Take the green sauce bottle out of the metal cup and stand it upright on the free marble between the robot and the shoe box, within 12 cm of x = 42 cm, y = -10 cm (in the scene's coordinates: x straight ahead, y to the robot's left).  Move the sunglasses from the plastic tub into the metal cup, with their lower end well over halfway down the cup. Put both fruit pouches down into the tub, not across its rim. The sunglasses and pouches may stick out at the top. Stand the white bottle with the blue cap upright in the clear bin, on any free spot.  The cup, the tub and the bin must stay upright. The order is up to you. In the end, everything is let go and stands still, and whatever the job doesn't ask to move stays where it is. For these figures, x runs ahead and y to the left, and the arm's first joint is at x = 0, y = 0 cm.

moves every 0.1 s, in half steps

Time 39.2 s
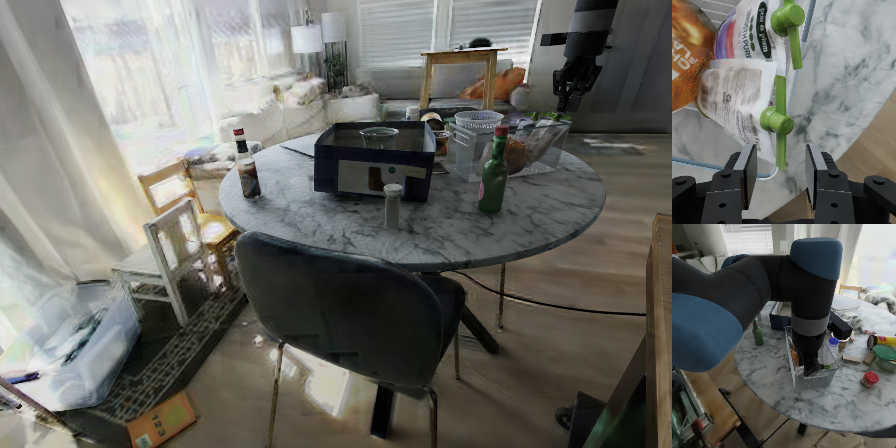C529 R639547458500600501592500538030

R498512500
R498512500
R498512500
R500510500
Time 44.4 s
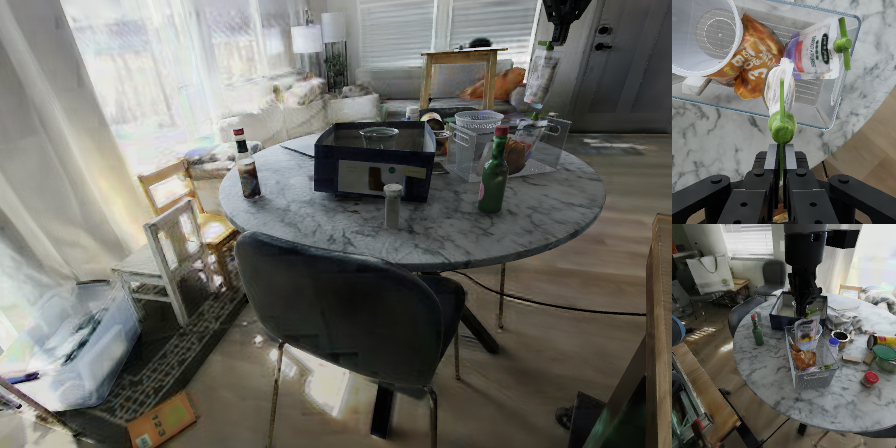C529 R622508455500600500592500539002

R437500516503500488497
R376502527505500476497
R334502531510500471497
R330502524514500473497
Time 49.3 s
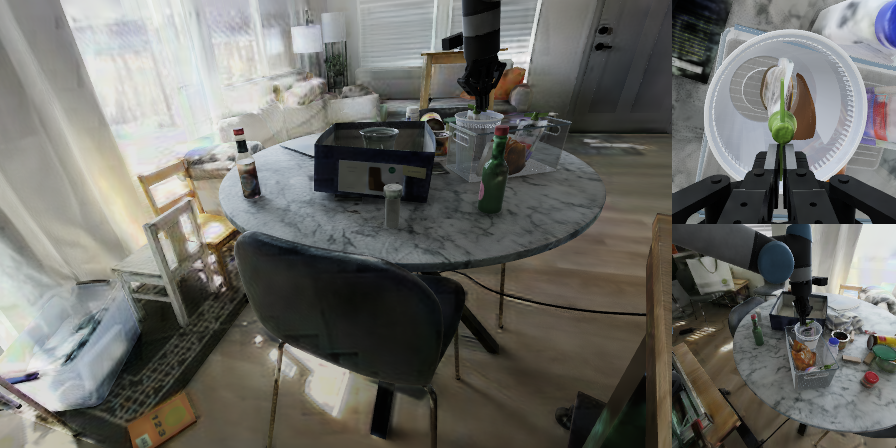C529 R588542460519598508590479538002

R500510498
R500508498
R500508498
R500508500
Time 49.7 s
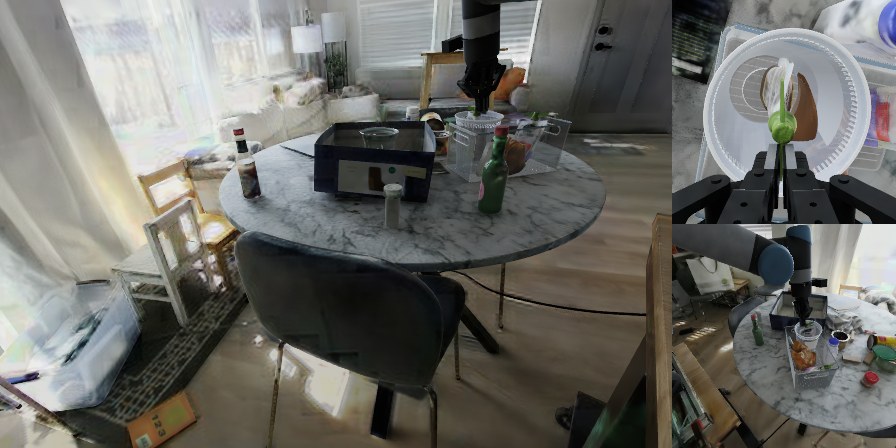C529 R588543460519598508590479538002

R500508500
R500508500
R500508498
R500508498
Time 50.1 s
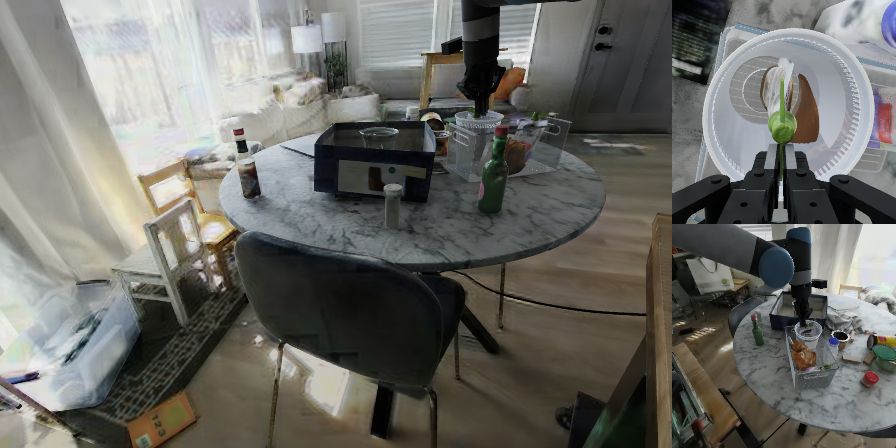C529 R588544460519598508590479538002

R500508498
R500506498
R500508498
R500508498
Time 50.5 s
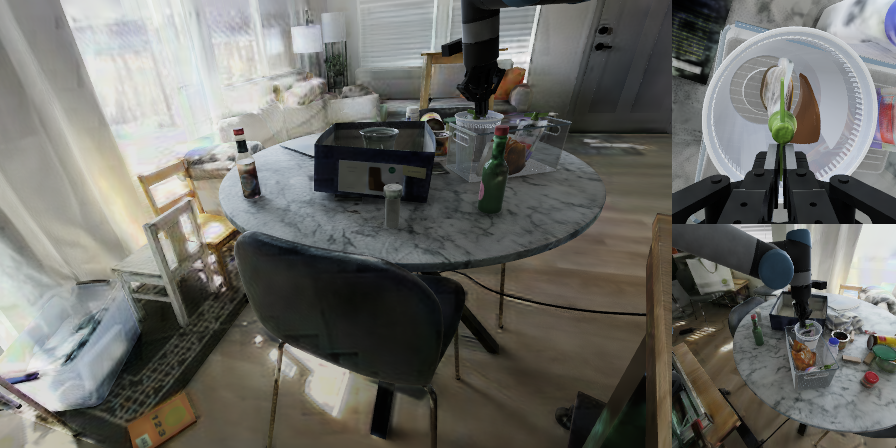C529 R588545460519598508590479538002

R500506500
hold
hold
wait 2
R500500500500500500527
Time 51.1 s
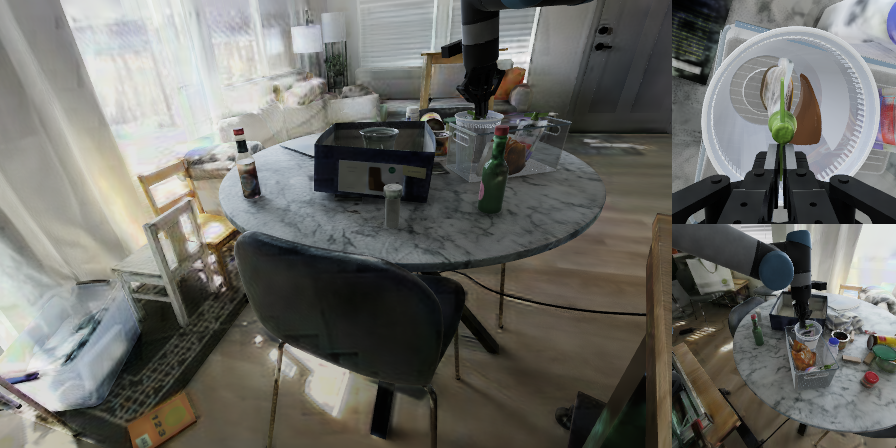C529 R588546460519598508590479538002

R500500500500500500527
R500500500500500500527
R500498500500500500515
R500480500
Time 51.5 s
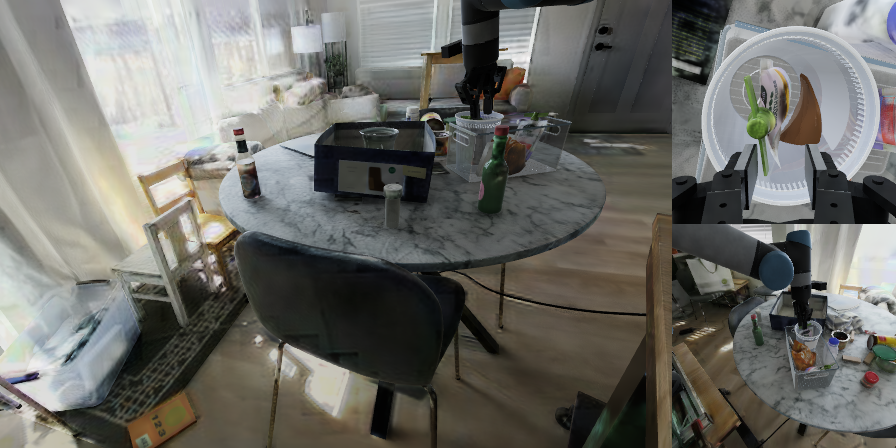C529 R588546460520598508590479538029

R500462500
R500446500
R500444500
R500460500
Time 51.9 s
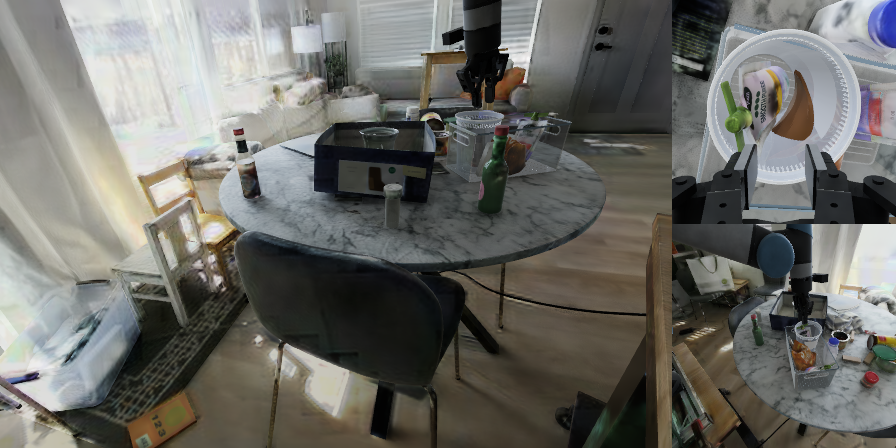C529 R588539460520598508590479538030

R498480500
R498492500
R500492500
R500494500
R500494500
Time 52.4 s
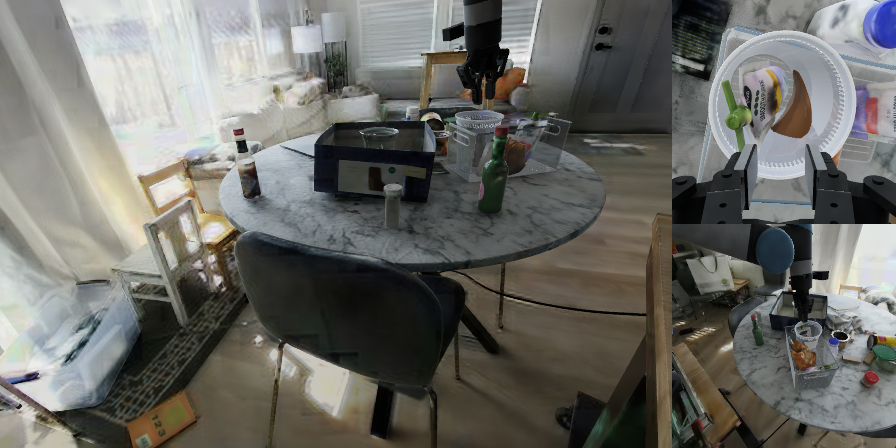C529 R587537460520598508590479538030

R500496500
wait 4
R512502507498500502500
R545506523494496506500
R590514541489492509500
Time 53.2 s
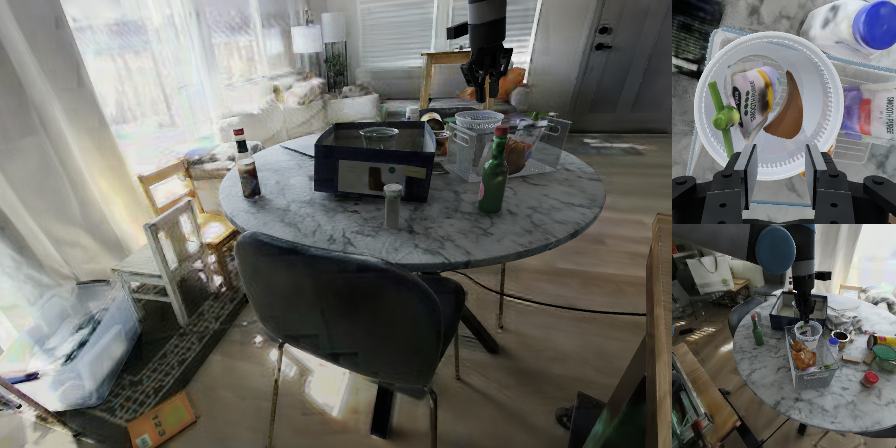C529 R590536461519598507590480538030

R631522554487488515500
R655526557487488519500
R665526554491486522500
R658524545493486520500
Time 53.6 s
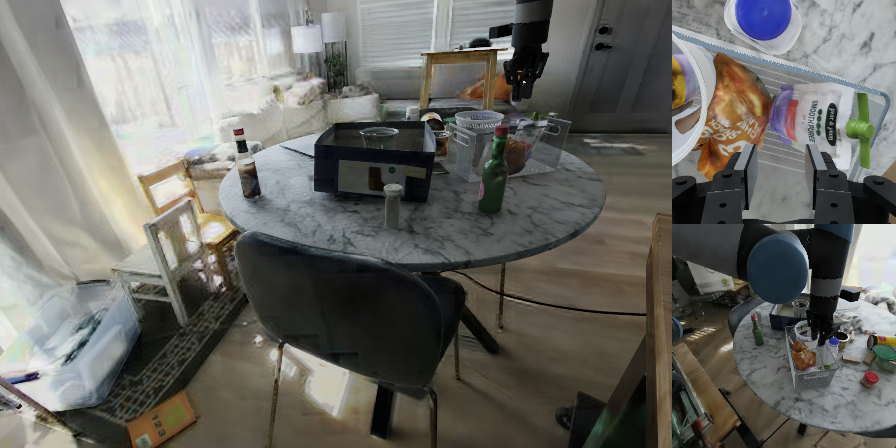C529 R620540472507600501588494547030

R632522532497488516500
R587516517497494512500
R540512506500498506500
R508508502
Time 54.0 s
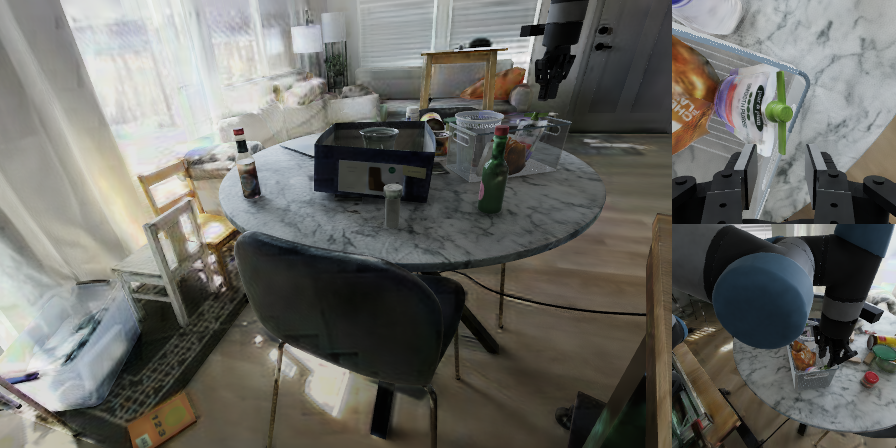C529 R635541475501600501586499551030

R498508502
R498508500
R498508500
R498508500
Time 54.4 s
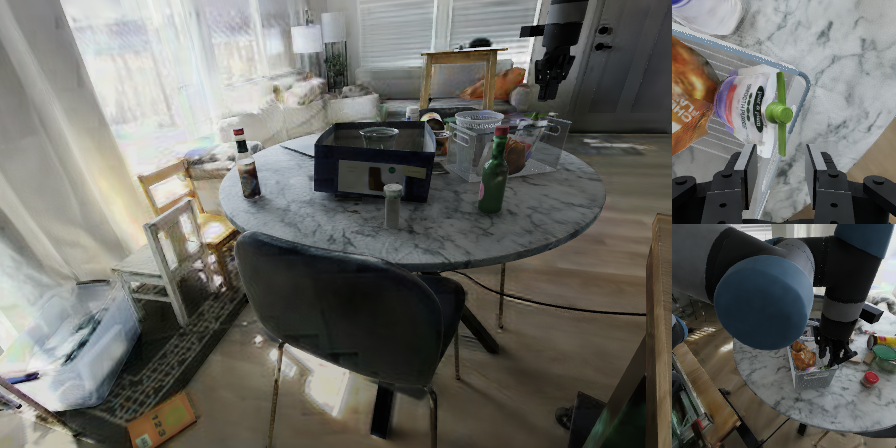C529 R635542475500600501586499551030

R498504500
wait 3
R500508500
R500514500
R500518500
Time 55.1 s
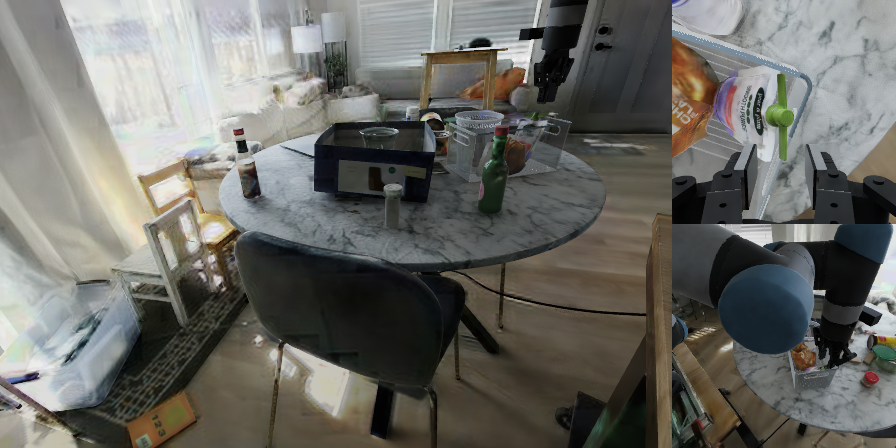C529 R635543475500600500586500551030

R500516500500498500500
R500514500
R500512500
R500510500
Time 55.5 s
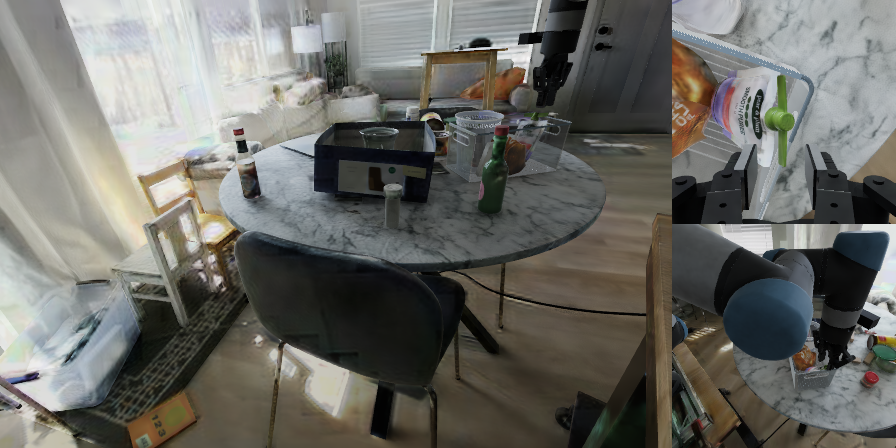C529 R635546475500600500586500551030

R500510500
R500510498
R500510498
R500508500
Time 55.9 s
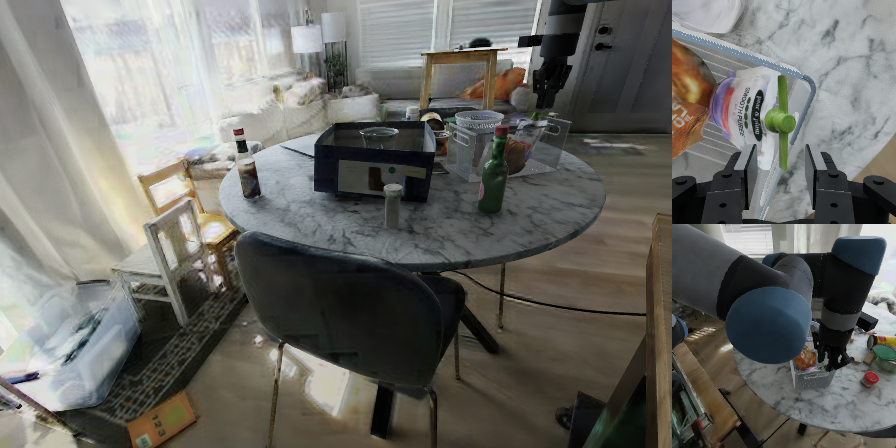C529 R635547475500600500586500551030

R500508500
R500506500
R500506500
R500506500
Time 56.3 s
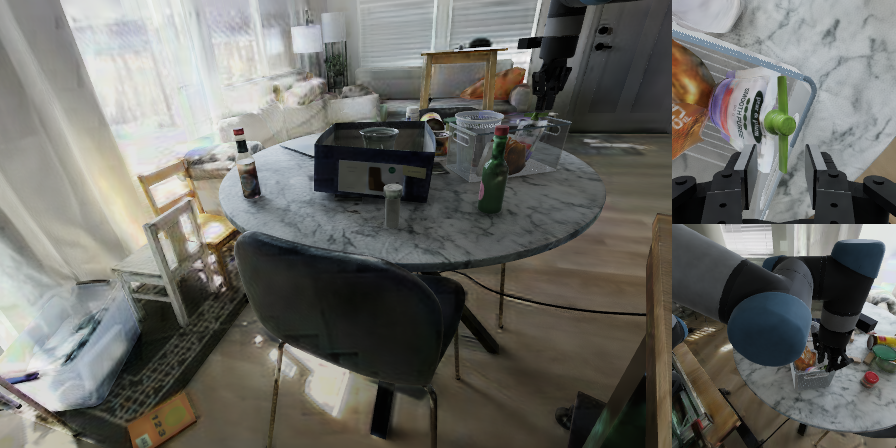C529 R635548475500600500586500551030

R500506500
R500506500
R500506500500498500500
R500508500
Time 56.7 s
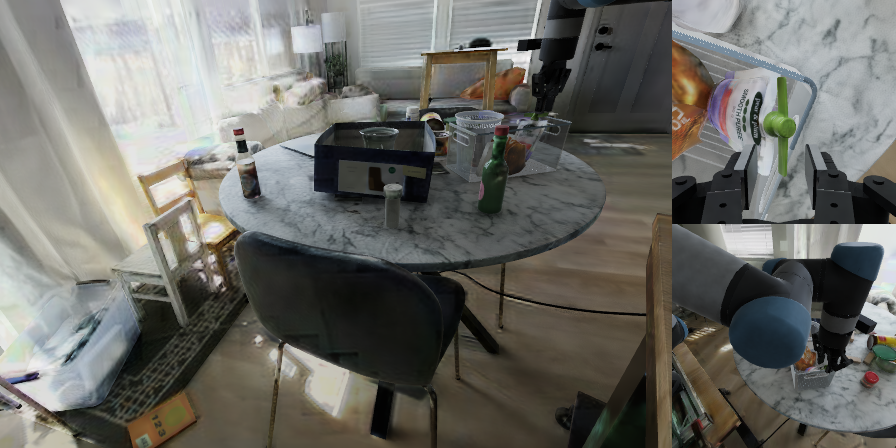C529 R635549475500600500586500552030

R500508500
R500506500
R500506500
hold
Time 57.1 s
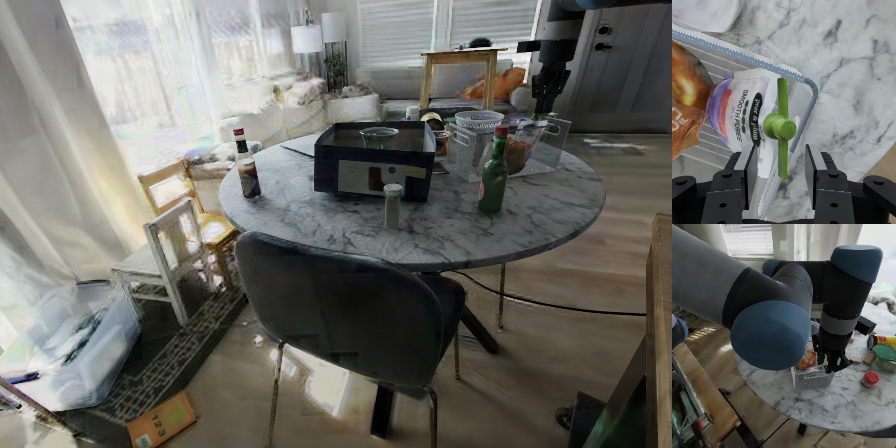C529 R635550475500600500585500552030

hold
hold
hold
R500500500500500500470
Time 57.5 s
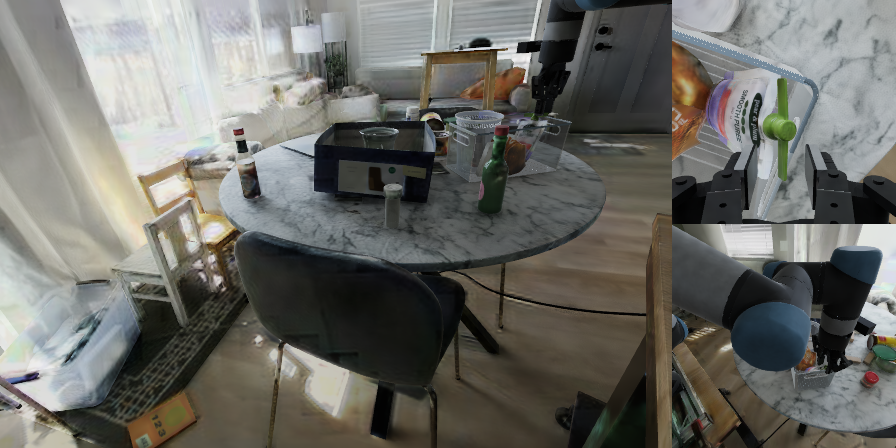C529 R635550475500600500585500552029

R500500500500500500470
R500500500500500500471
R500500500500500500486
hold
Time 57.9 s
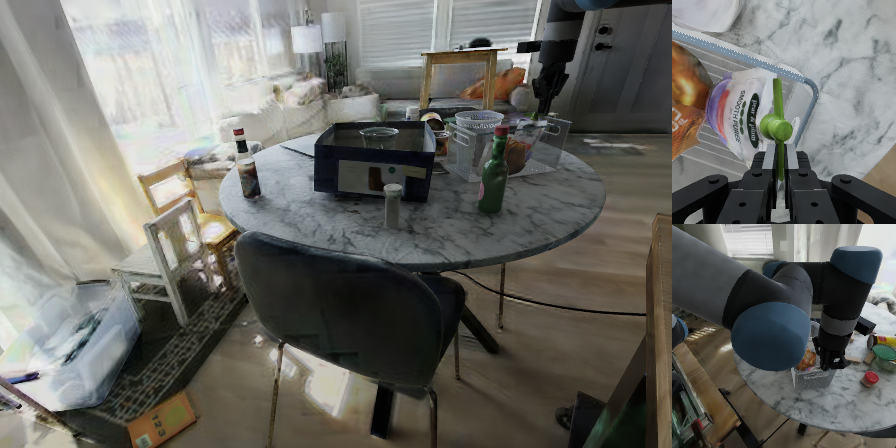C529 R635550475500600500585500552004

hold
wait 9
R486488493
R471476488
R459460484
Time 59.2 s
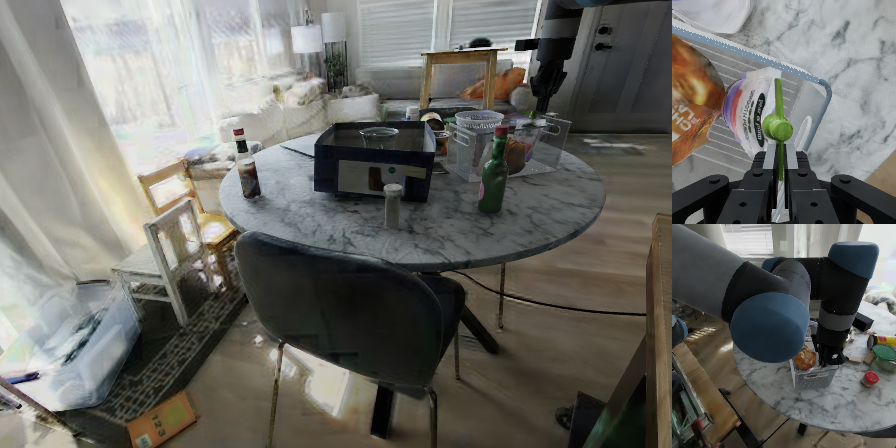C529 R632548474500600500585500552003

R457454484
R467424488
R474402493
R484378495
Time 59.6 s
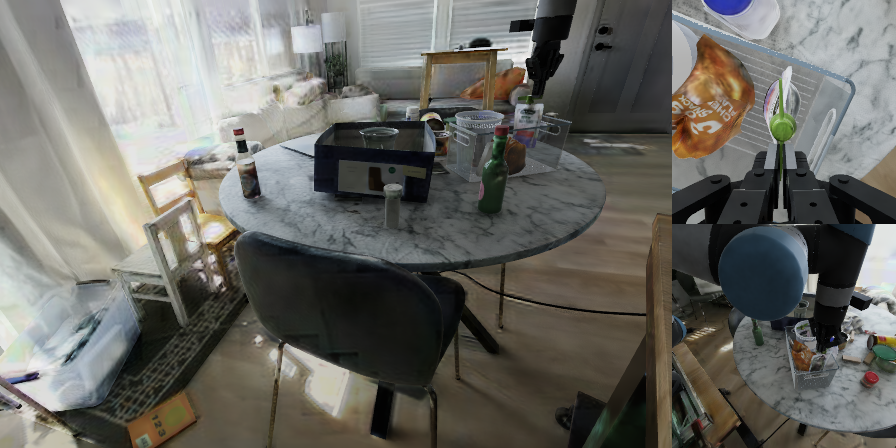C529 R626536471500600500585500552002

R484376495
R476376493
R465382488
R463404486
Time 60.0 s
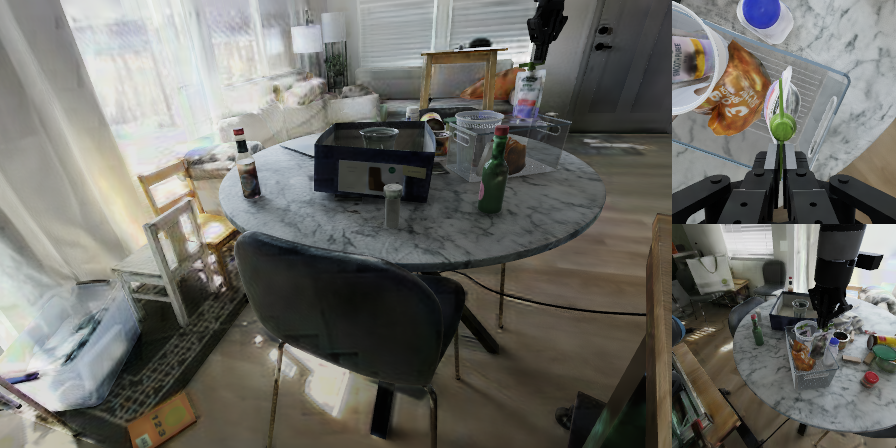C529 R621516470500600500585500552002

R469422488
R484456493
R492474498
R500490498
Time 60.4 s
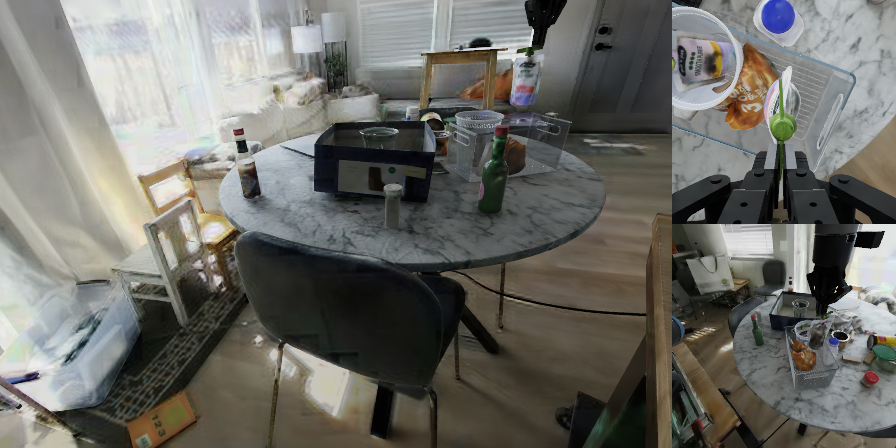C529 R618509469500600500585500552002

R500490500
R500492500
R500492500
R500494500
R500496500
